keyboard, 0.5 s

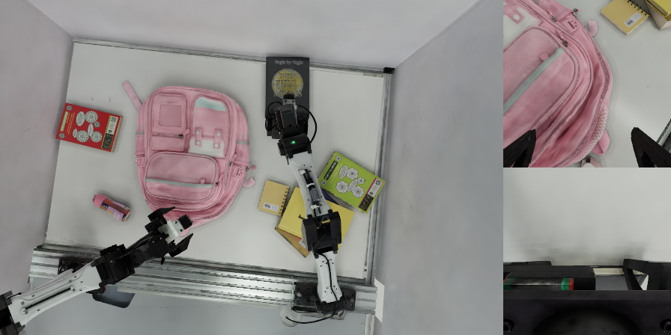R 108 1160 207, 1 89 45, -100 0 2, 87. L -227 1034 -125, 49 78 39, 54 8 -84, 96. Camera 1174, -1 100 4, 100 1 0

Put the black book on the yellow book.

R> a5 f5 i4 e2
